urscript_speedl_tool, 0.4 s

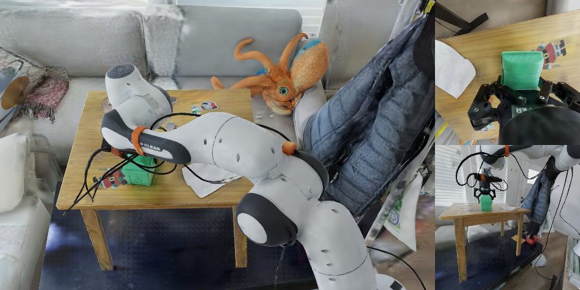R -222 924 737, 0 100 -1, -99 1 13, 87. Camera 966, 1 76 66, 100 -1 0

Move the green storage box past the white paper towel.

speedl(in_tool([-0.006, 0.006, -0.110, -0.12, -0.08, -0.01]), a=5)
rq_move(0)
